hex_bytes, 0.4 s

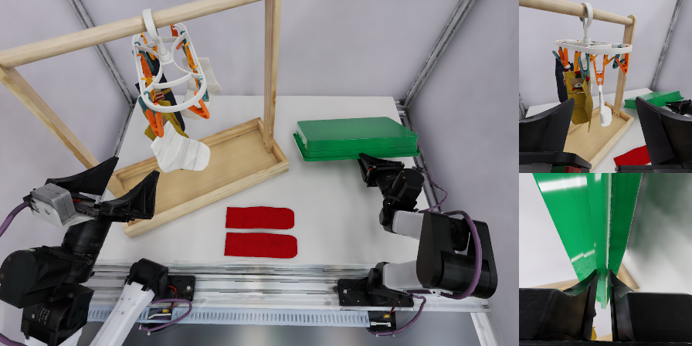R 318 728 489, -7 23 97, 2 97 -23, 14. L -239 429 268, 33 -37 87, 92 -8 -39, 87. Camera 864, -1 86 52, 100 1 0

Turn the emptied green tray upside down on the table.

8019DE7F675A7F2800FFF800800800800800800000
